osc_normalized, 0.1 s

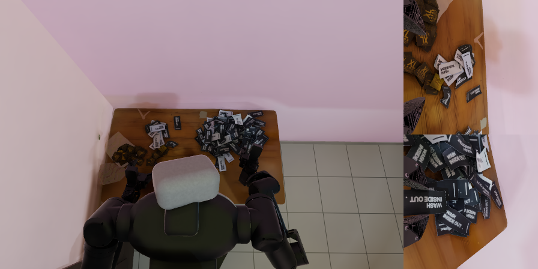R 346 -310 65, 64 -23 -73, -33 -94 0, 39. L 274 230 116, 82 -11 -57, -13 -99 1, 92. Camera 41 -44 1268, 31 0 -95, 1 -100 1

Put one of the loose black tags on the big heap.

[0.134, 0.079, 0.014, -0.003, -0.001, 0.186, 0.39, 0.000, 0.000, 0.000, 0.000, 0.000, 0.000, -1.00]
